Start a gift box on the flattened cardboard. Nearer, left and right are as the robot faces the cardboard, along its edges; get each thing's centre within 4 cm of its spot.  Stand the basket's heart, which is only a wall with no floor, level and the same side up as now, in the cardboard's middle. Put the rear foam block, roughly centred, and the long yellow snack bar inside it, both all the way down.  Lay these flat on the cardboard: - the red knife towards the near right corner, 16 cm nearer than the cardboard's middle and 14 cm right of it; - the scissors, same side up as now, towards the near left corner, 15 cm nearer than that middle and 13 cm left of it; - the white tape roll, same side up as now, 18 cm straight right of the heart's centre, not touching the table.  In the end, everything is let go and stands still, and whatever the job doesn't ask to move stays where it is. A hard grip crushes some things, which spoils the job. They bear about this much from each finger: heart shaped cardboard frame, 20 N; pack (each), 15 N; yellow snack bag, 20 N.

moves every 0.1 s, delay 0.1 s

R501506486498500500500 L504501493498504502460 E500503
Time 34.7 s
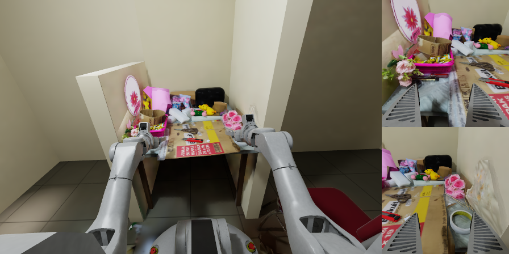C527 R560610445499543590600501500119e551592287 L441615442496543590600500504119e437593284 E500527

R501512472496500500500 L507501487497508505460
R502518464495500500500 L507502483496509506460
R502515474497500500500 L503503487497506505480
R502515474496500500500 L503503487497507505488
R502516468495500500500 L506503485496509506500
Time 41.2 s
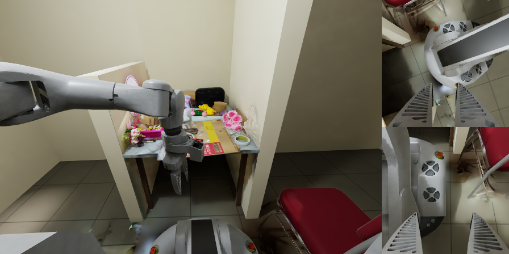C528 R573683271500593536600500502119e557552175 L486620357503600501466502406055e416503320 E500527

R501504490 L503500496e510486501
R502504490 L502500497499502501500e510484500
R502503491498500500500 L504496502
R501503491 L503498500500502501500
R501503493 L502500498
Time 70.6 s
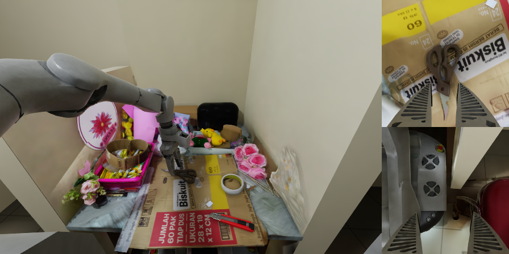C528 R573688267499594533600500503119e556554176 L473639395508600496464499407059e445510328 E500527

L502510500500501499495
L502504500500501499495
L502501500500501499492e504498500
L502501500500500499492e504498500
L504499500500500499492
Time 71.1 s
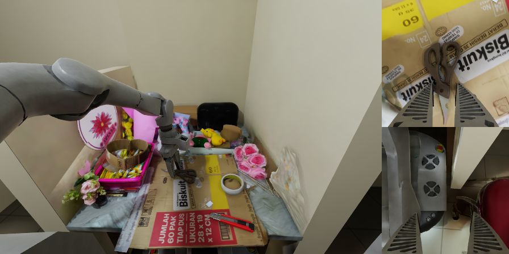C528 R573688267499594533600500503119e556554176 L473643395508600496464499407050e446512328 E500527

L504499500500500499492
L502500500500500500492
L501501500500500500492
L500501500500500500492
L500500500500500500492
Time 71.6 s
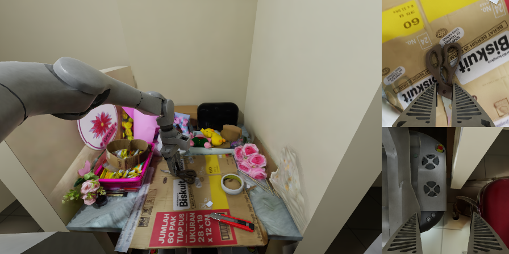C528 R573688267499594533600500503119e556554176 L474642395508600496463499407035e447511328 E500527

L500500500500500500495
L501500500500500500495
L501490500500500500506
L501480500
L499466500
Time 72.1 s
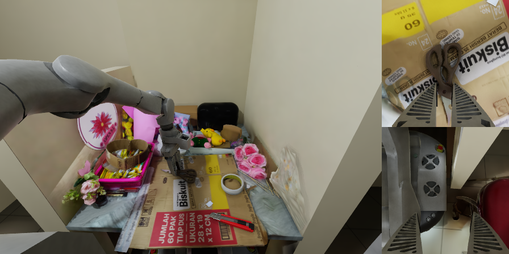C528 R573688267499594533600500503119e556554176 L474640395508600496463499407034e447510328 E500527

L498458500
L499471502
L499488502
L500498499
L500499499
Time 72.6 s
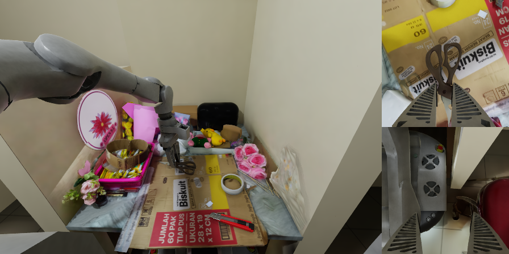C528 R573688267499594533600500503119e556554176 L474629395508600496463499407034e444501326 E500527

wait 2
L496499485500498500500
L492500471500496500500
L490499467500495500500
L490497468500495499500
L489498466500495499500
L489498467500495500500
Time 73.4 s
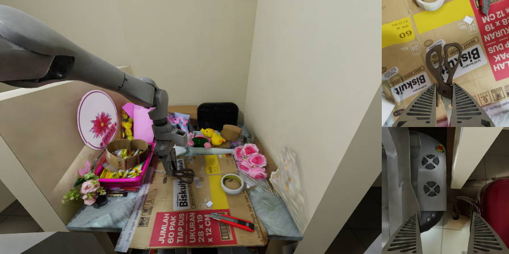C528 R573688267499594533600500503119e556554176 L471629380509599496470499405034e435492322 E500527

L490499467500495500500
L491499467500495500500
L491499467500495500500
L491499467500495500500
L490499466500495500500
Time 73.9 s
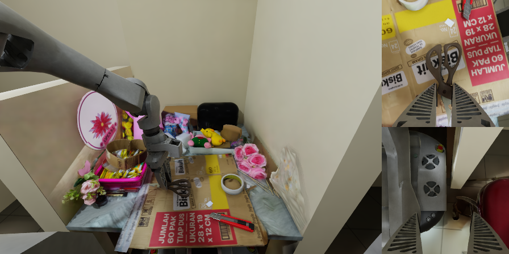C528 R573688267499594533600500503119e556554176 L468629363510599496478498402034e425484315 E500527

L490499467500495500500
L491500467500495500500
L491500466500495500500
L491500467500496500500
L492505471500496499500
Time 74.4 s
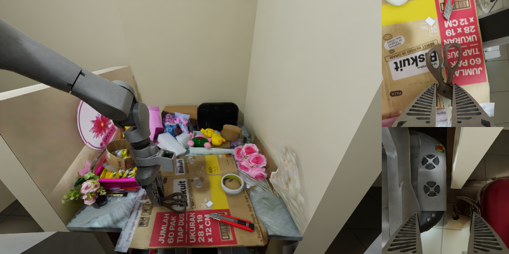C528 R573688267499594533600500503119e556554176 L464630345510599496487497401034e417480308 E500527

L494510477500496499500
L495511481
L497507489
L499509495
L499512499
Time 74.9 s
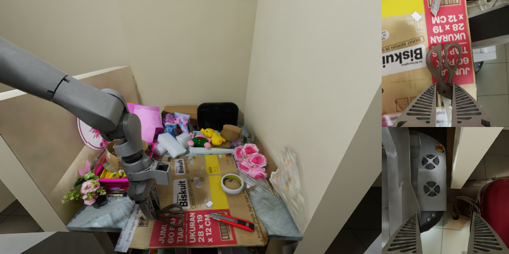C528 R573688267499594533600500503119e556554176 L462633336511599496491497400034e412481306 E500527

L499514498
L499512500
L500510501
L500508501
L500508501
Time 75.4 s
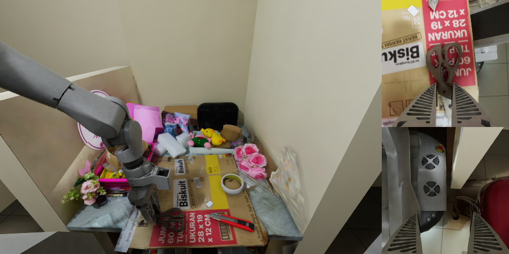C528 R573688267499594533600500503119e556554176 L461638335511599495492496400034e413484308 E500527

L500508502
L500508502
L500505502501500500521
L500503502501500500521
L500501501501500500514
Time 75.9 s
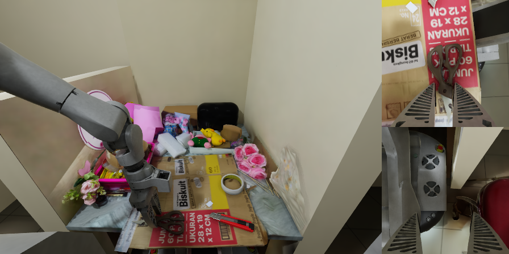C528 R573688267499594533600500503119e556554176 L461640335511599496492497400046e413485309 E500527

hold
hold
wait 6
L497479503500501501500
L494457506500502502500
L484451520500504505470
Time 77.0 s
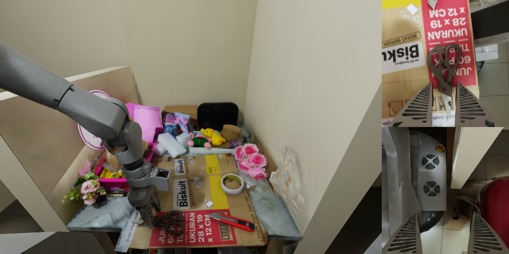C528 R573688267499594533600500503119e556554176 L461636335510599496491497400054e413483307 E500527

L474457531501506507470
L471461539502508508486
L471462538502508508500
L470463537501508508500
L470463536501508508500
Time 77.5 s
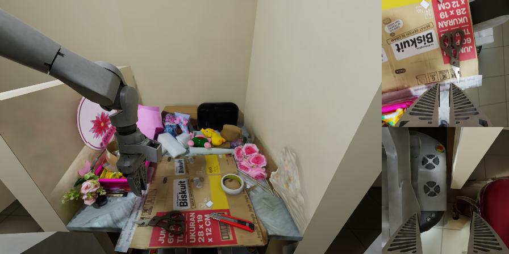C528 R573688267499594533600500503119e556554176 L447616348497600495481494402023e417471301 E500527

L470463536501508508500
L469463536501508508500
L469464536501508509500
L469465536501508509500
L471475533500507508500
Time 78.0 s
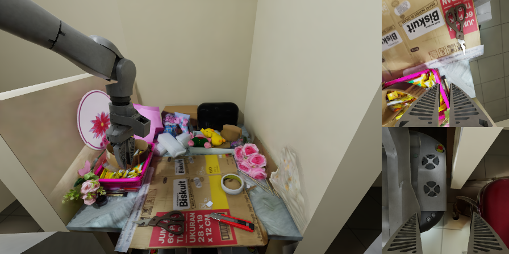C528 R573688267499594533600500503119e556554176 L431599365483598496469491405023e423467300 E500527

L473485529500507508500
L475493524500506507500
L484496515500504505500e515502507
L487499512499503504500e515502507
L490498515500504503500
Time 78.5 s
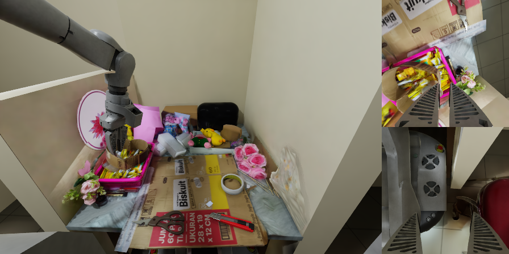C528 R573688267499594533600500503119e556554176 L419593376472596498463487408023e428468304 E500527

L489500513500504503500
L489501510500503504500
L491501508499503503500
L492500506499502503500
L493500505500502502500
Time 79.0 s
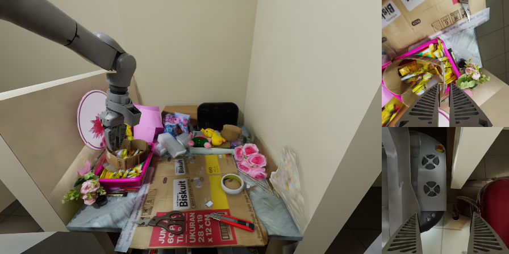C528 R573688267499594533600500503119e556554176 L414593382468595500459486410023e431470307 E500527

L494500505500502502500
L494500506e507502504
L494500506500502502500e508502504
L498499505
L500500503
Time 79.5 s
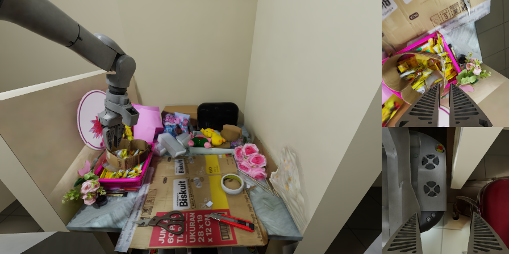C528 R573688267499594533600500503119e556554176 L411593384466594500458485411023e433471308 E500527

hold
hold
hold
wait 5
L497514499
L494529498
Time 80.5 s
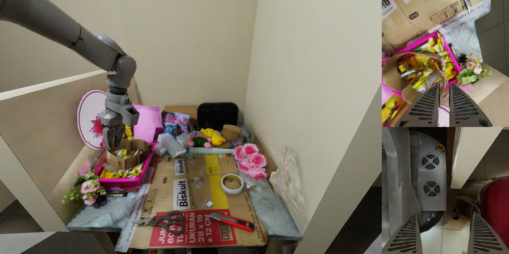C528 R573688267499594533600500503119e556554176 L411594384466594501457485411023e433472309 E500527

L494527496
L495522496
L494522498
L495518497
L496513497
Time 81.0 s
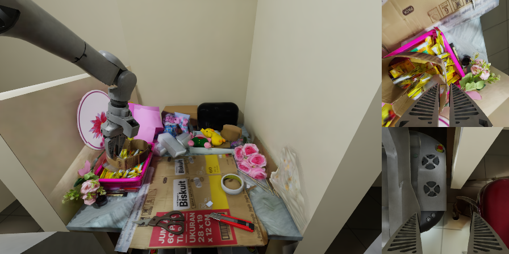C528 R573688267499594533600500503119e556554176 L409605384466594501457485411023e432476312 E500527

L497506499500499501488e494505502
L498503499500499501488e494504501
L499502497499499500494
L498501497
hold
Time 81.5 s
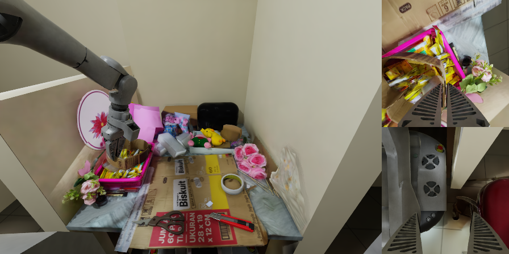C528 R573688267499594533600500503119e556554176 L409608383465594500457484411010e431478313 E500527

hold
L500500499500500500496
hold
hold
hold
hold
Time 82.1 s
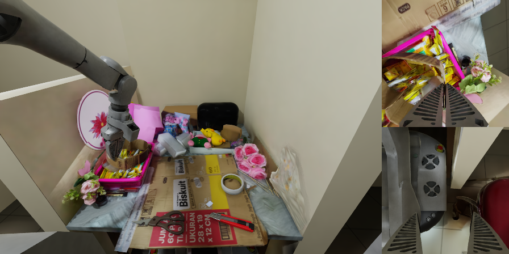C528 R573688267499594533600500503119e556554176 L408608383465594500457484411003e431478312 E500527

hold
L501492501
L503484502
L513467502
L521453503
L516467503
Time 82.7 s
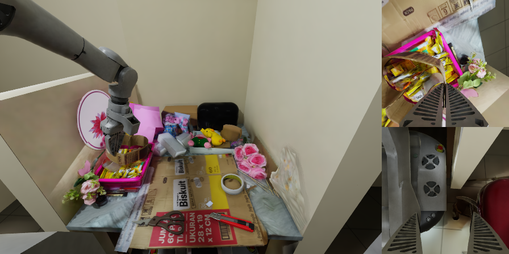C528 R573688267499594533600500503119e556554176 L411599384464593500457484411003e431475311 E500527

L506488502
L503499498
L503500498
L503501498
L503501498
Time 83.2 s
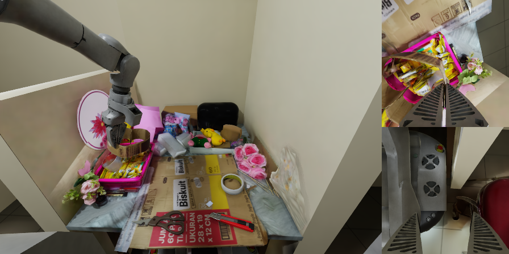C528 R573688267499594533600500503119e556554176 L413593385464593501457485411003e433472309 E500527

L501501498
hold
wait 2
L513504494500501499500
L526508487500502497500
L534508487502502496500
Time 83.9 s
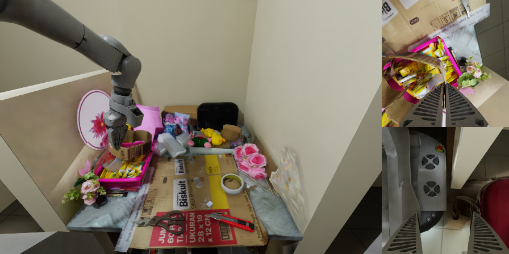C528 R573688267499594533600500503119e556554176 L417594382466594500456484411003e433471308 E500527

L522504492502501498500
L522504492501502498500
L529507489502502497500
L533508487502502496500e511490493
L521504492501502498500e510493495
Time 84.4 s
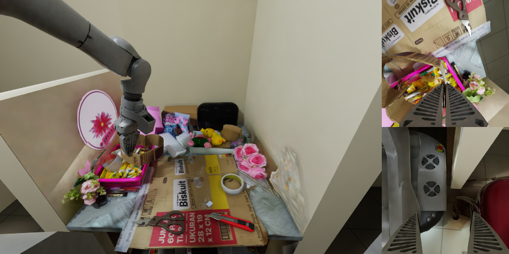C528 R573688267499594533600500503119e556554176 L432598376472596503453488413003e435468305 E500527

L520503493501502499500
L528507489502502497500
L532509486502503497500
L521505491
L521506492501501498500
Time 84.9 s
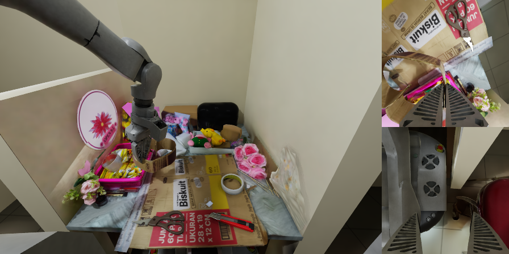C528 R573688267499594533600500503119e556554176 L445602370476597505449492414003e438465304 E500527

L527509490502502497500
L531512487502502497500
L520509491
L519512491501502498500
L526516489501502497500
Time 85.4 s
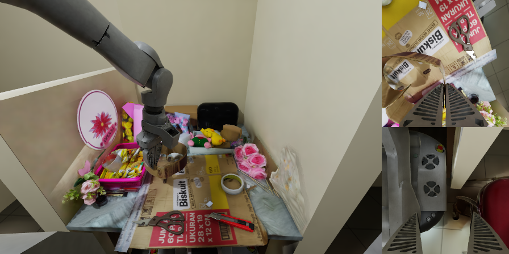C528 R573688267499594533600500503119e556554176 L457606365480598508446496416003e441465303 E500527

L529518485501502497500
L519513491
L518513491500502498500
L525516489501502497500
L529520486501502497500
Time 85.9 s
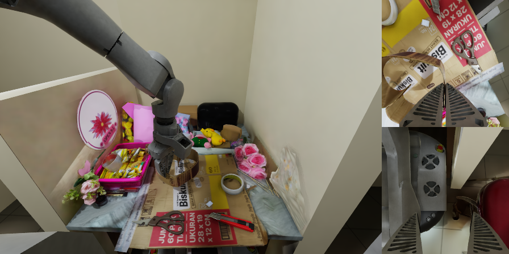C528 R573688267499594533600500503119e556554176 L469613360486598510444500417003e444466306 E500527

L518514490
L516517491501502499500
L519520492501502498500
L518521490
L511514494500501499500
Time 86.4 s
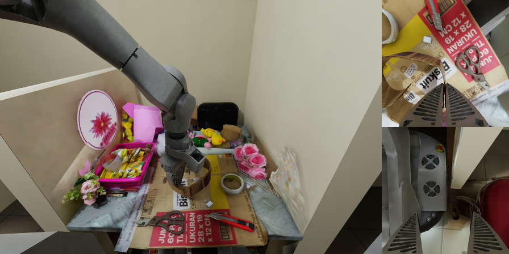C528 R573688267499594533600500503119e556554176 L480621355489599511441503419003e448470309 E500527

L505514499
L502515501
L500514502
L499512502
L499509503
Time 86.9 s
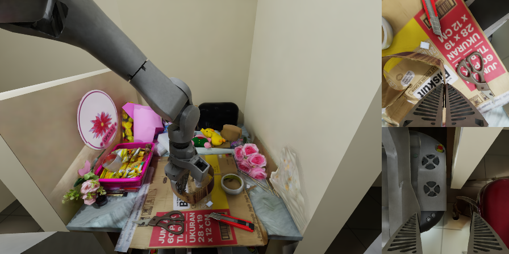C528 R573688267499594533600500503119e556554176 L482628353490599511441503420003e450474313 E500527

L500508503
L500505504
L499506504
L499506504
L500507504
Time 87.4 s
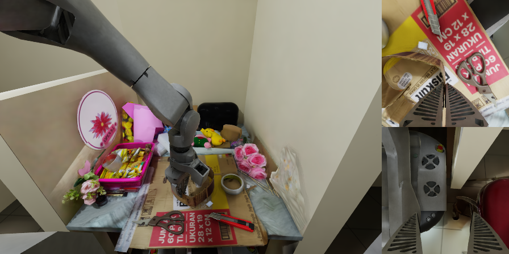C528 R573688267499594533600500503119e556554176 L482631353490599510441503419003e451476314 E500527

L500504504501500500527
L499502504501500500527
L499501505502500500516
L499500505
L499500502
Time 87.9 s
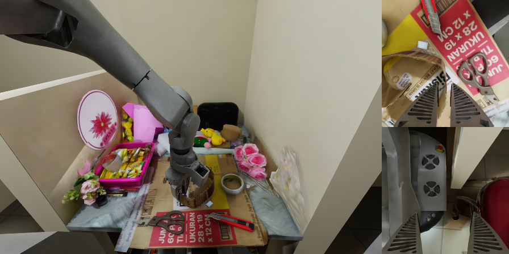C528 R573688267499594533600500503119e556554176 L482632354491599511441503419028e451477315 E500527

L500500502
L500500503
L500500502
hold
hold
hold
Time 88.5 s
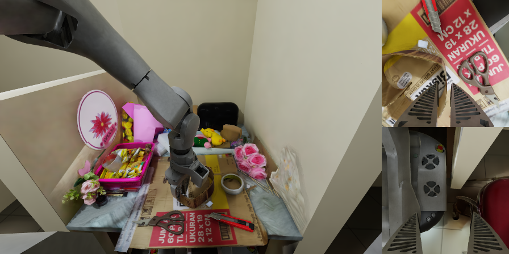C528 R573688267499594533600500503119e556554176 L482632354490599512441504419029e451477314 E500527

hold
L496478501499501501500
L492457503499502501500
L483460509499505503491
L473474512499507504491
L469482512498508505495
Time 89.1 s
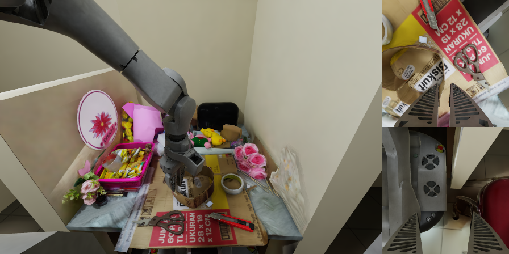C528 R573688267499594533600500503119e556554176 L476621356487599511437500423022e448470309 E500527

L483488507499505503500
L482492507499505503500
L471493509498507505500
L466491512497508506500
L481494507498505503500
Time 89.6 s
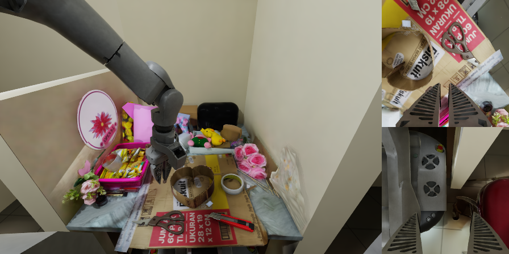C528 R573688267499594533600500503119e556554176 L463616360481598510428493431019e444467307 E500527

L480494507498505503500
L470493510498508505500
L466492512498509506500
L480495506498505504500
L479494507498505504500
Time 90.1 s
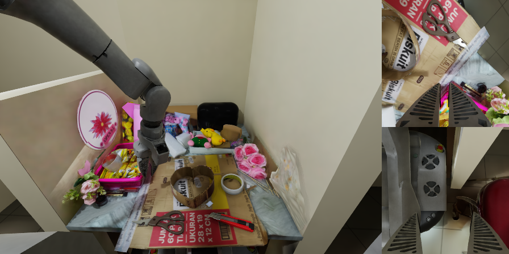C528 R573688267499594533600500503119e556554176 L450614364474596509421485440019e442467306 E500527

L470494510498508505500
L465493511498509506500
L479494506498505503500
L479495507498505504500e486504502
L469494510498507506500e483506503
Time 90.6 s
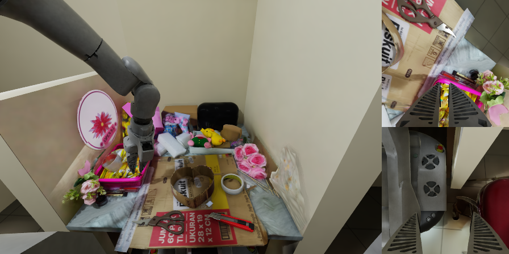C528 R573688267499594533600500503119e556554176 L437611368468594510416477451019e439468306 E500527

L466497509497508505500
L478498504498505503500
L479499505498505503500
L471498510497507505500e486509504
L465498512497508506500e482511505
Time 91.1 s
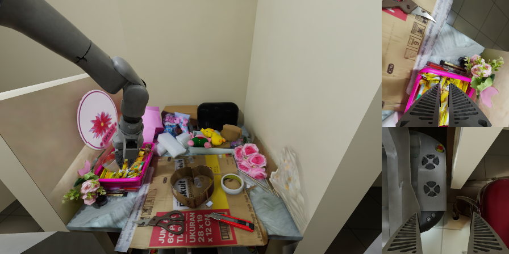C528 R573688267499594533600500503119e556554176 L423610373462592511413468462019e434470307 E500527

L478501504498505503500
L477501504498505504500
L470499508497507505500
L468499509497508505500e486510503
L478500506498505504500e483509502
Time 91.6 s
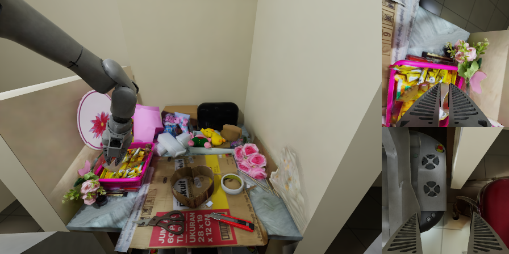C528 R573688267499594533600500503119e556554176 L409609378455589513412460475019e429474309 E500527

L483506502498503503500
L483508503498504503500
L485508503498504502500
L487507502499503502500e489510503
L489506501e487510502
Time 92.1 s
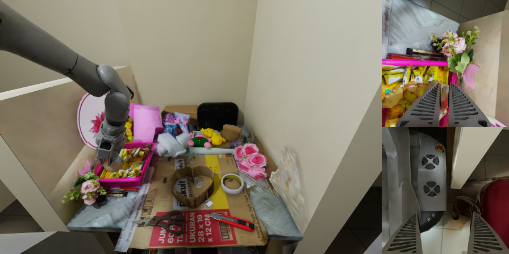C528 R573688267499594533600500503119e556554176 L400611381452586516413454483019e424478310 E500527

L491506499498501501500
L492503500
L494502501499502501500
L495503501
L494504500499502502500e492507501
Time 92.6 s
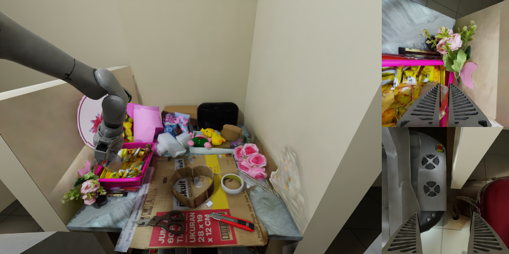C528 R573688267499594533600500503119e556554176 L397613381451586515413453485019e422481311 E500527

L494503500e491507501
L495503498
L497500499
L499499500
L499499500
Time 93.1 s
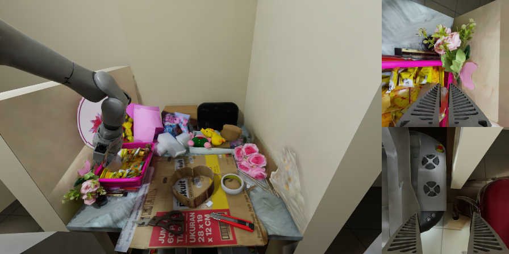C528 R573688267499594533600500503119e556554176 L395614381450585515413452487019e419483311 E500527

L498499499
L498498499
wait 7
L497510500
L493520500
L492527499
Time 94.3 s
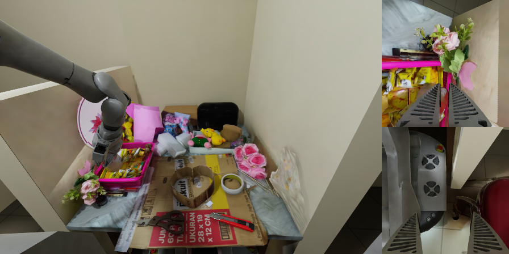C528 R573688267499594533600500503119e556554176 L394616381450585516414451487019e419484311 E500527

L491528499
L493525501
L494522502e493518506
L496518502e493516505
L495517499
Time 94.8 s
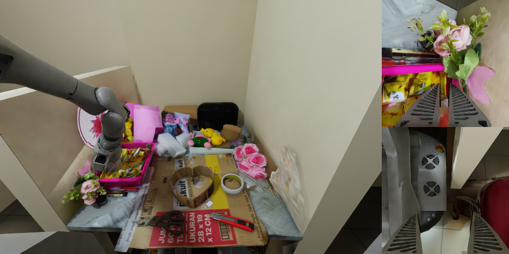C528 R573688267499594533600500503119e556554176 L391626382450585516413452487019e417490314 E500527

L497512501
L500510502
L502506502501500496500
L503503502501500492500
L503501500500500489500
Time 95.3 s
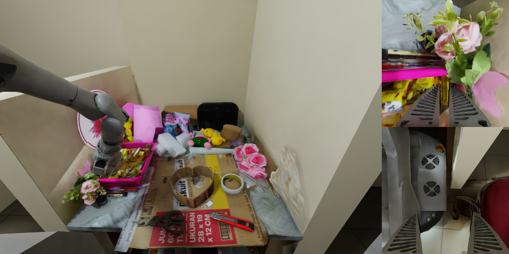C528 R573688267499594533600500503119e556554176 L390631382454587516411456487019e415493314 E500527

L503500500500500488500
L503500500500499488500
L503500500501499488500
L501502501501499493500e487503492
L499504501
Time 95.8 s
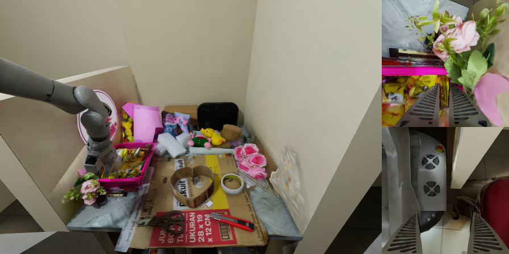C528 R573688267499594533600500503119e556554176 L391631382469594517405471487019e408492309 E500527

L499506500
L499507500
L500505500500500500495
L501503500500500500495
L501502500500500500494
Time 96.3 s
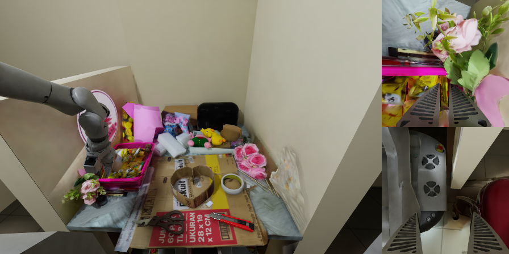C528 R573688267499594533600500503119e556554176 L391632382470594517405472486017e407493309 E500527

L500502500500500500495
L500502500500500500495
L500502500500500500495
L500495500494499499507
L501487500488497499500
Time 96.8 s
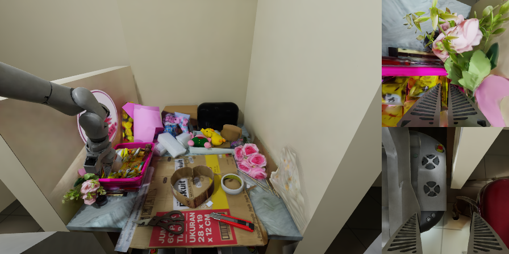C528 R573688267499594533600500503119e556554176 L391632382470594515405472486014e408494310 E500527

L503480500486496499500
L504477499487495499500
L505474493491496499500
L506471488494497499500
L510463485499499499500
